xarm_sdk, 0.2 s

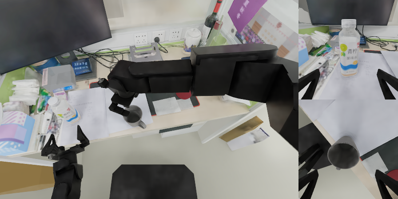R 467 101 173, 0 -1 -100, 93 -37 0, 99. L 375 365 98, 93 37 0, 37 -93 0, 99. Base. Camera 220 24 629, 50 0 -86, 0 -100 0
right.set_servo_cartesian([466.8, 101.2, 173.2, -180.0, 0.4, 68.0])
right.set_gripper_position(839)
left.set_servo_cartesian([375.4, 364.6, 97.7, 53.3, -89.9, 148.3])
left.set_gripper_position(842)
base.move(0.0, 0.0, 0.0)

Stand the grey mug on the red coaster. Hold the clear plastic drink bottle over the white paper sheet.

right.set_servo_cartesian([466.7, 101.1, 173.2, -180.0, 0.4, 68.0])
right.set_gripper_position(845)
left.set_servo_cartesian([375.4, 364.5, 97.7, 37.3, -89.8, 164.3])
left.set_gripper_position(847)
base.move(0.5, 0.2, 0.0)
